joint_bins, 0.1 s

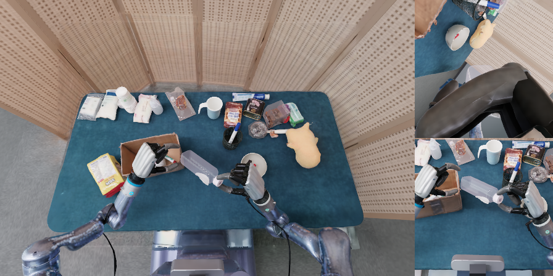R joints 26 -112 19 -53 -124 104 33, 299 -53 299, -15 99 -5, 40 11 91, 31, tips -12 98 115, -31 126 143, -34 76 91, -46 74 79, -60 76 58. L joints -24 -104 -25 -65 117 83 -22, 390 96 257, 15 -95 -27, 61 -13 78, 67, tips 5 84 128, 19 146 140, 25 79 87, 42 76 78, 55 78 64. Camera 224 -10 866, 36 0 -93, 3 -100 1

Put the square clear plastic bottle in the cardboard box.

128 128 128 128 128 128 128 0 128 128 128 128 128 128 128 128 128 128 128 128 128 128 128 128 128 128 128 128 128 128 182 128 128 128 128 128 128 128 128 128 128 128 128 128 128 128
